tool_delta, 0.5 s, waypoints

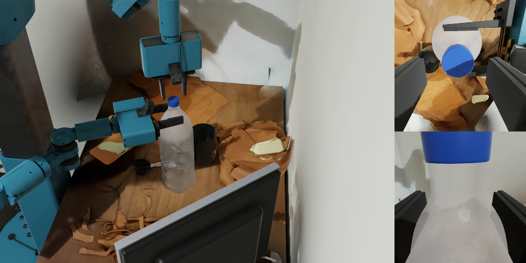R -58 829 961, 95 0 30, 30 0 -95, 51. L -61 754 961, 1 100 0, -96 1 -27, 47. Camera 1105, 0 68 73, 100 0 0

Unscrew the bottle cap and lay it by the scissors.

R500500500500500500459 L502505528501500500500
